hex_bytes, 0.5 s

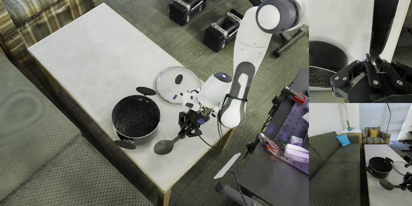R 119 1227 577, -39 88 -27, 54 -2 -84, 19. Camera 1330, 0 86 52, 100 0 0

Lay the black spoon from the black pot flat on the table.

91880D9D780F80E809FFD
